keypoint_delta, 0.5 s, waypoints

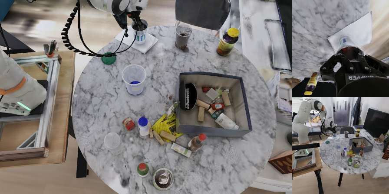R -34 776 840, 23 97 12, -45 0 89, 42. Camera 880, 0 89 45, 100 0 0

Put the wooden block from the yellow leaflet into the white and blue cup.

R499456499498501503502501495
